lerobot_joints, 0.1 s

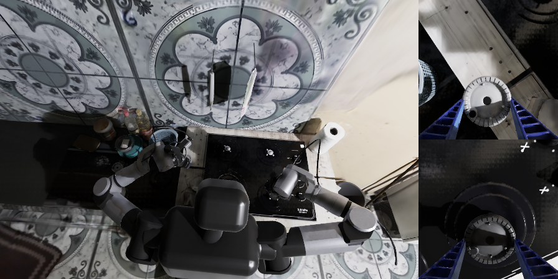R joints -61 -102 57 -138 -85 72 -4, 271 -317 152, 18 -10 -98, -46 -89 0, 64. L joints -45 62 -25 -124 65 84 65, 412 161 170, 41 -28 -87, -56 -83 0, 64. Camera -98 5 1267, 51 3 -86, 8 -100 1
{"right_j1.pos": -61.3, "right_j2.pos": -102.3, "right_j3.pos": 57.1, "right_j4.pos": -137.7, "right_j5.pos": -84.9, "right_j6.pos": 72.3, "right_j7.pos": -4.4, "right_grip.pos": 62, "left_j1.pos": -44.5, "left_j2.pos": 62.2, "left_j3.pos": -24.9, "left_j4.pos": -123.7, "left_j5.pos": 65.0, "left_j6.pos": 83.8, "left_j7.pos": 65.2, "left_grip.pos": 62}

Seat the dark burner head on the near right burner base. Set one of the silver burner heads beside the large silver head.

{"right_j1.pos": -61.3, "right_j2.pos": -102.3, "right_j3.pos": 57.1, "right_j4.pos": -137.7, "right_j5.pos": -84.8, "right_j6.pos": 72.3, "right_j7.pos": -4.4, "right_grip.pos": 49, "left_j1.pos": -54.4, "left_j2.pos": 53.2, "left_j3.pos": -31.4, "left_j4.pos": -118.5, "left_j5.pos": 63.9, "left_j6.pos": 86.6, "left_j7.pos": 67.5, "left_grip.pos": 49}
